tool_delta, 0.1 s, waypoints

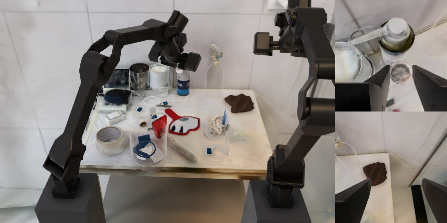R 345 449 913, 9 70 71, 99 0 -12, 61. L 41 591 1087, 28 81 52, 88 0 -47, 24. Camera 741, 0 59 81, 100 0 0

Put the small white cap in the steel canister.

R499500500500500500499 L500477500499500501495
